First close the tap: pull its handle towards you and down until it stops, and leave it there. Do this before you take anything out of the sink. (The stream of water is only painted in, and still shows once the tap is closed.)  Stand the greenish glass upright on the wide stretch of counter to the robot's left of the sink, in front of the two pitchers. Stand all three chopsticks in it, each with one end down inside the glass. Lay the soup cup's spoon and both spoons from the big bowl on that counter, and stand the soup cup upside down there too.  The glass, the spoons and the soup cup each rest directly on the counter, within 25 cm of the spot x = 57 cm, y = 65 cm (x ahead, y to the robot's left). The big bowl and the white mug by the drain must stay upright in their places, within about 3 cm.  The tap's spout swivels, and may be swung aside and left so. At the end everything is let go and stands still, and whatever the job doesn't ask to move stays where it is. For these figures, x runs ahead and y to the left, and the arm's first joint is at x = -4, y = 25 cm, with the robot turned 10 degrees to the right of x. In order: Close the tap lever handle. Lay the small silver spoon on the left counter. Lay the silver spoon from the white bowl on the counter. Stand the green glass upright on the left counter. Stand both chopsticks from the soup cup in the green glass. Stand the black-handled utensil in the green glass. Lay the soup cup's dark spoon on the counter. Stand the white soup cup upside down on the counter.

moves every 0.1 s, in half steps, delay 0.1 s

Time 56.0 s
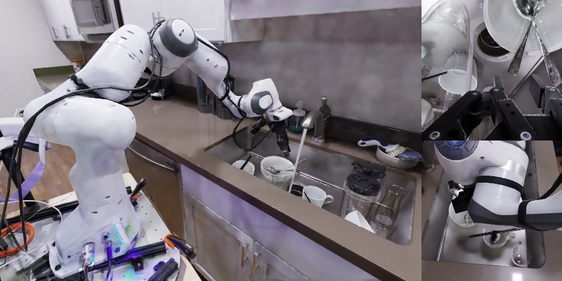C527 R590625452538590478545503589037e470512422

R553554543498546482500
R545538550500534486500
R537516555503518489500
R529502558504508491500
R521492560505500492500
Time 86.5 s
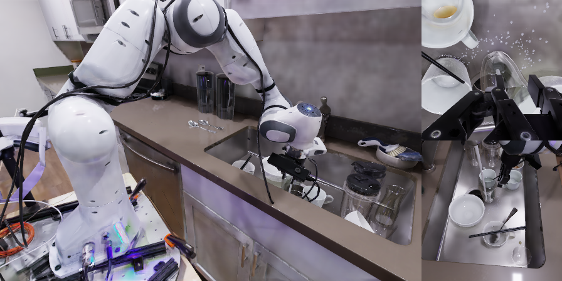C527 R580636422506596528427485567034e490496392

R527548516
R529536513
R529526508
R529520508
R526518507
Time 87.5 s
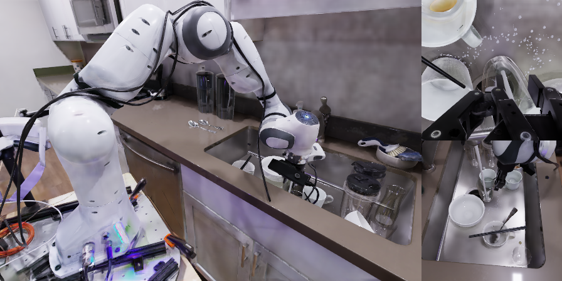C527 R583643424508596528427486567034e493502393

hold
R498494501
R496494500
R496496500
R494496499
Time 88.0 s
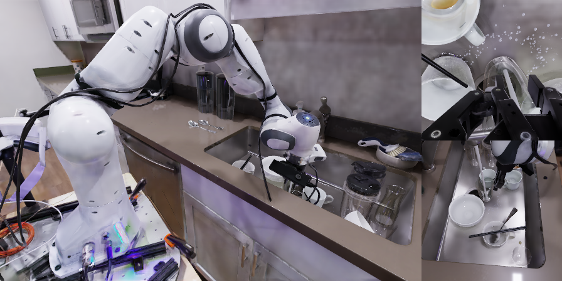C527 R584643424508596528427487567034e493503393

R494496499
R494496499
R494496499
R494496499
R491476496
R489458493
R490428487500504500500
R492406479500508500500
R522418479502524496500
R549442481506540494500
R553490491504540495500
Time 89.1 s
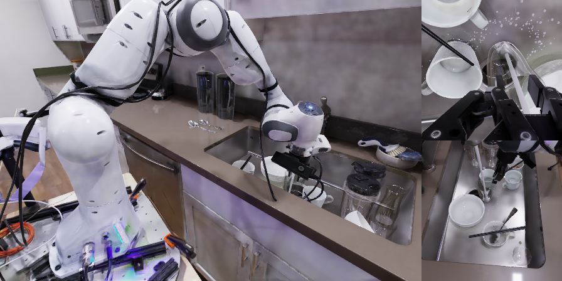C527 R587632423513594530431487571034e491497391

R550534502503532498500
R539554509500520500500
R535564514500512500500
R530562514499508498500
R528558515499506498500
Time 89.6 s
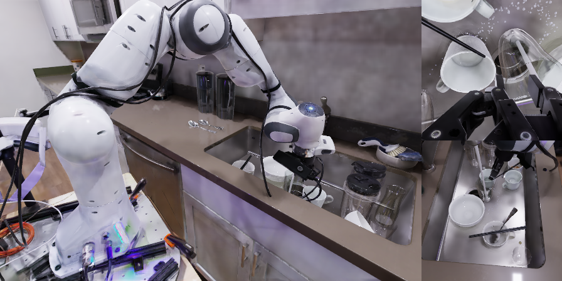C527 R593634423519594530441487580034e492500392

R526552515
R526548515
R522536510
R520526506
R518518506
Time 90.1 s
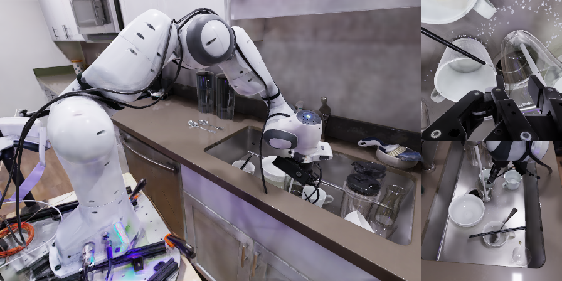C527 R594640425520594529442487580034e495506394

R517512504
R515510505
R511510503
R507510500
R504508500
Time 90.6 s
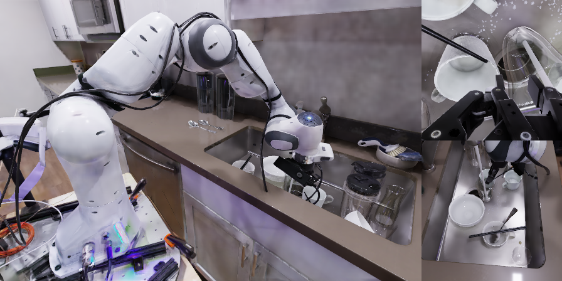C527 R596642425520593529443487581034e496508394

hold
hold
hold
R497496499
R497496499
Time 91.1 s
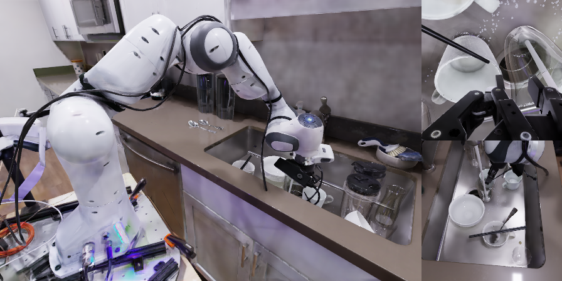C527 R597643425520593529443487581034e496509394

R497498499
R497498499
R497498499
R497498499
R497498499
R497498499500500500466
R497498499500500500466
R497498499500500500470
R496498498500500500480
R496498498501500502489
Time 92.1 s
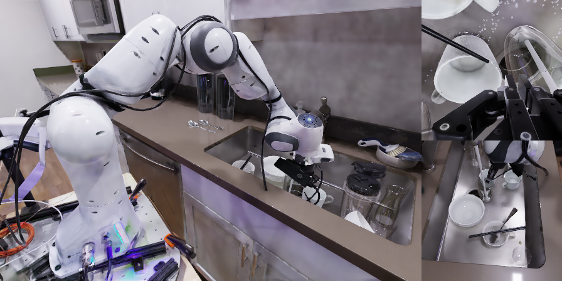C527 R597643426521593529443487581009e496509394

R496498498499500503493
R496498498499500503493
R496498498499500503493
R496498498
R496498498
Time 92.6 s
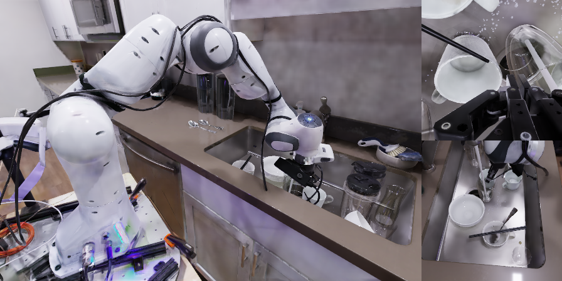C527 R597643426521594529444487582007e496509394

R496498498
R496498498
R493476497
R492456498
R489414497
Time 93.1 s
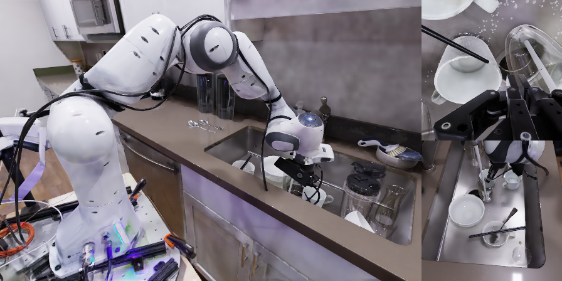C527 R596642425520594529444487582007e496508394

R487374501
R469344510502498499493
R450330517502496499493
R409342535502490499493
R376362551502484499493
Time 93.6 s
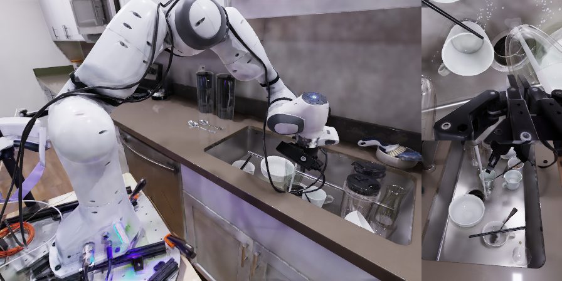C527 R595623426520594529442487580007e488495392

R345388566501480502493
R330408571500478500493
R326418573500476500493
R330420571501476497493
R336418569501476494493
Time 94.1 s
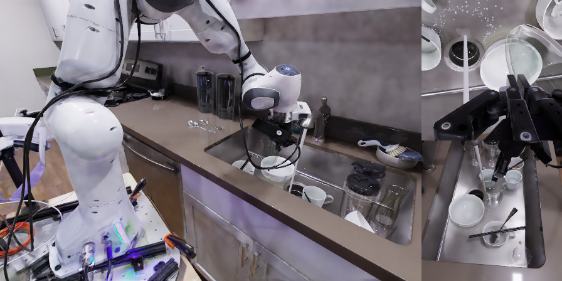C527 R568606439512594531431485571007e471477388

R340416569503476493493
R341414571505476492493
R343412574505476492493
R347414579505478492493
R349416582506478494493
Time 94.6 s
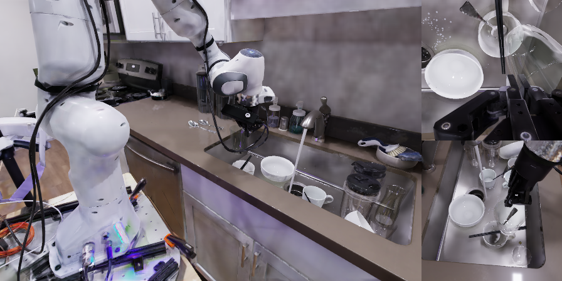C527 R537595452506595532420486558007e455466380

R353422594507480493493
R358428600507482493493
R363436613507484493493
R369444622508486495493
R379454634507488496493
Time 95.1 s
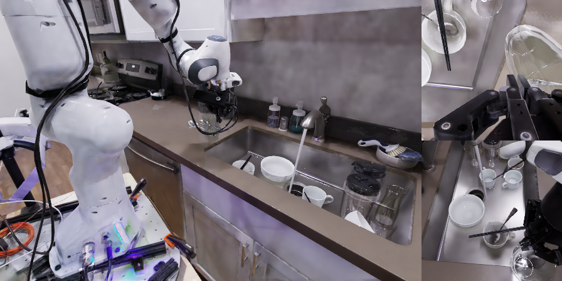C527 R508585468502595532412486545007e444462372

R387462644507490496493
R398470658507492496493
R405478672508494497493
R413490686508496497493
R417500696506498499493
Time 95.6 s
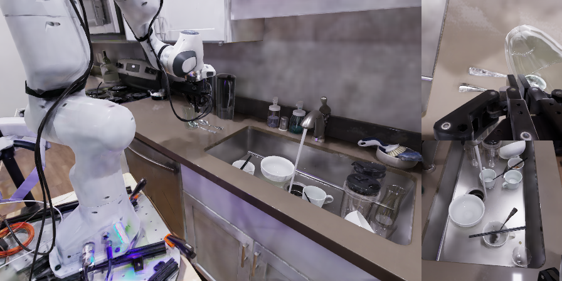C527 R484580489500594533408487538007e441462377

R420508701506500499493
R419510703
R432524693504500500493
R445534680
R469546654
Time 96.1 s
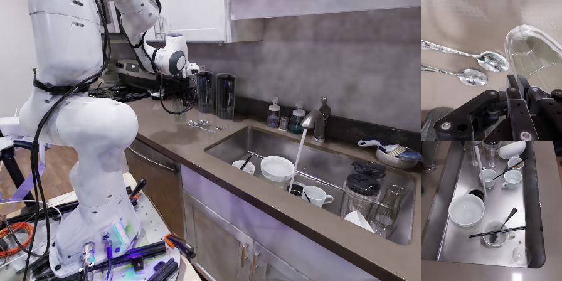C527 R467582517501594534408488536007e441469393

R488554632
R502550605
R506542586
R505522568
R501506554
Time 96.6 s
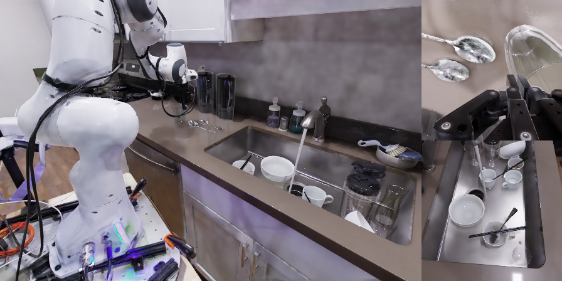C527 R465592531500594533408488536007e443478407

R500494545
R497492537
R498494534
R497494533
R496496528
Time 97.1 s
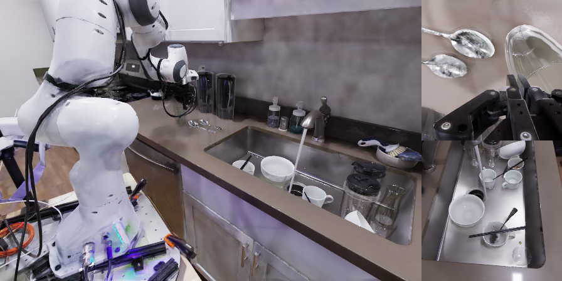C527 R465592534500594534408487536007e443480410

R497500521
R498500513
R500502504
hold
R502498496
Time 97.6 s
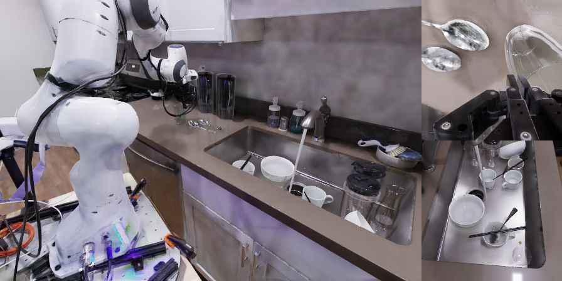C527 R465592538501594535408487536007e443482412

R500498496
R500498496
R498498497
R498498497
R498498497
R498498497
R498498497
R498498497501498502531
R498498497501498502531
